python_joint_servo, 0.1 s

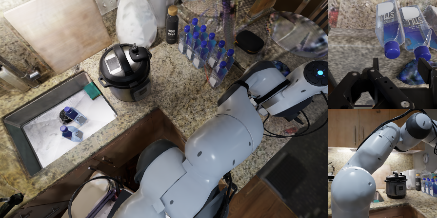R joints -10 39 -17 -74 17 138 -8, 787 -323 388, 43 -18 -88, 39 92 0, 60. Camera 235 -37 1068, 35 18 -92, 45 -89 0
arm.servo_j([-0.179, 0.678, -0.295, -1.285, 0.291, 2.407, -0.139])
arm.gripper.move(0.060)

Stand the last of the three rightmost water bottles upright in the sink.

arm.servo_j([-0.185, 0.689, -0.290, -1.279, 0.297, 2.411, -0.152])
arm.gripper.move(0.052)
